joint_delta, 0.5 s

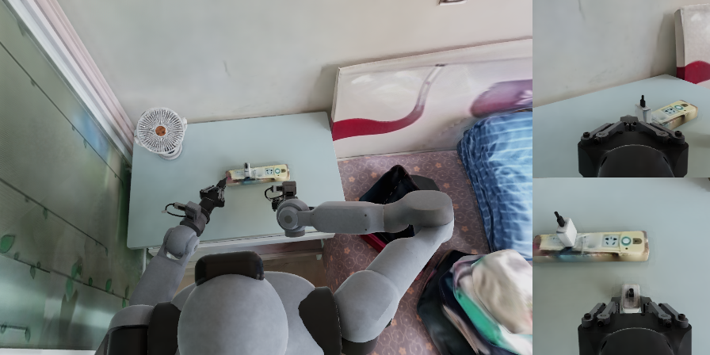R joints 5 44 -74 114 116 -1 61, 459 -131 29, 53 1 -85, 1 -100 -1, 29. L joints 67 -64 -8 -107 -20 19 1, 528 63 96, 82 -47 -32, -50 -87 0, 0. Camera -45 -48 1268, 43 -2 -90, -9 -100 -2

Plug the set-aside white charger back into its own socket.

R524489516526527484522471
